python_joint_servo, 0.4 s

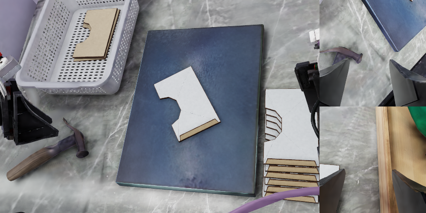R joints 8 69 24 19 14 -11, 344 -298 102, 90 -10 -42, 2 -96 28, 73. L joints 20 73 54 -60 50 43, 236 273 148, 39 -67 -63, -57 -71 40, 62. Camera -19 -189 717, 43 33 -84, 13 -95 -30
right.servo_j([0.147, 1.209, 0.424, 0.326, 0.248, -0.197])
right.gripper.move(0.073)
left.servo_j([0.352, 1.267, 0.944, -1.045, 0.874, 0.751])
left.gripper.move(0.062)

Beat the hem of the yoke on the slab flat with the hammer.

right.servo_j([0.148, 1.280, 0.658, -0.048, 0.084, -0.466])
right.gripper.move(0.072)
left.servo_j([0.398, 1.504, 1.071, -1.198, 0.674, 1.274])
left.gripper.move(0.061)
